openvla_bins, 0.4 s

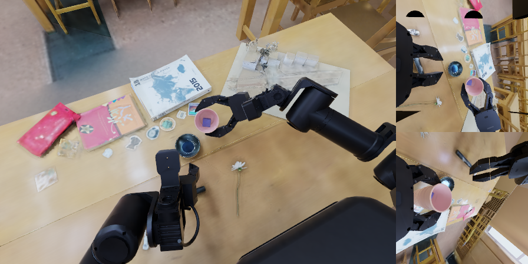R 13 -33 710, -82 32 47, -41 -90 -11, 77. L -46 112 637, -2 -18 98, 100 -8 1, 39. Camera 741, 0 -43 -90

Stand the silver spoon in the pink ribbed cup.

112 139 118 92 127 137 86 97 162 122 91 129 125 94
